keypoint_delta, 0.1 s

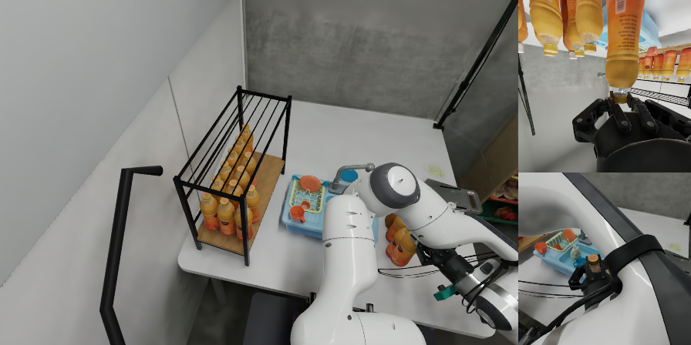R 510 840 467, -42 13 90, -91 2 -42, 32. Camera 1152, 0 76 65, 100 0 0

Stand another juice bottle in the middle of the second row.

R533519487479502490536500519
